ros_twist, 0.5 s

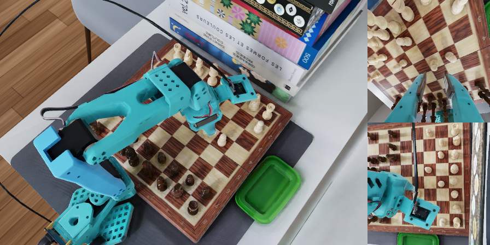R 196 -45 76, 26 -3 -97, -44 -89 -9, 21. Camera -4 -174 548, 33 30 -89, 66 -75 -1

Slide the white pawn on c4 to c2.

twist: {linear: {x: 0.000, y: 0.000, z: 0.002}, angular: {x: 0.00, y: 0.00, z: -0.02}}
gripper: {position: 0.021}
